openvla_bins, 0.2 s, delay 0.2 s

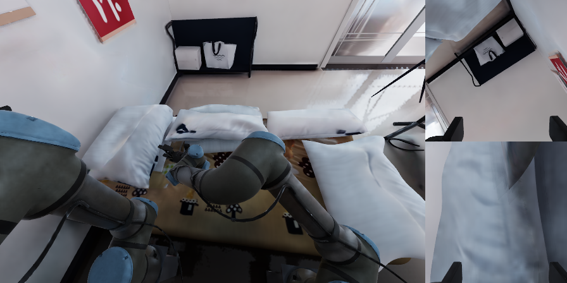R -322 56 913, -90 -30 31, 6 63 78, 87. L -665 -91 513, 29 -60 74, -81 -57 -14, 88. Camera 907, -5 -63 -78

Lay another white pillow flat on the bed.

120 125 131 128 128 128 254 128 128 128 128 128 128 255
